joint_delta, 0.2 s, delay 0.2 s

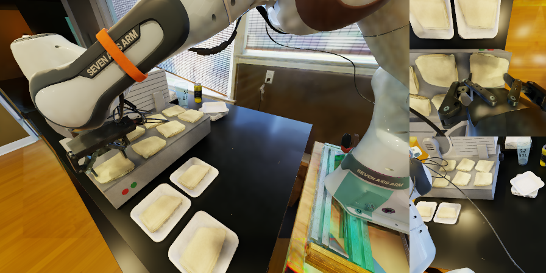R joints 30 48 5 -72 -8 122 39, 640 418 128, 6 -1 -100, 2 100 -1, 88. Camera 198 494 473, 50 -63 -59, -80 -60 -4

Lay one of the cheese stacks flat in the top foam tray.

R498504501497503513498500
